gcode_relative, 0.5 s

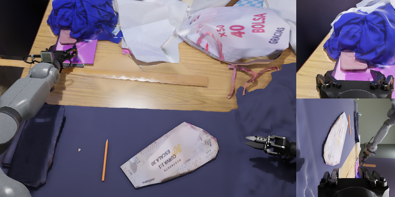R 431 -314 128, 20 93 -30, 6 29 95, 49. L 831 449 39, 88 10 -47, 11 -99 0, 89. Camera 127 2 1003, 44 4 -90, 10 -99 0

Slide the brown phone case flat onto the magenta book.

T1 G91 G1 X0.0 Y0.0 Z0.0 A0.0 B0.0 C0.0 S50.0
T2 G91 G1 X35.0 Y3.7 Z-11.8 A0.1 B0.4 C1.9 S89.4
